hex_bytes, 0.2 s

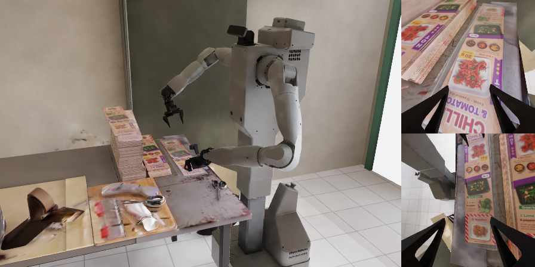R -161 733 2194, 33 84 -44, -93 20 -32, 88. L -54 872 1842, -51 59 63, 80 4 60, 80. Camera 899, 0 34 94, 100 0 0

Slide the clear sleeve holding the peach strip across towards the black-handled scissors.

8008008008008008000027F17A87F67F88038121D1
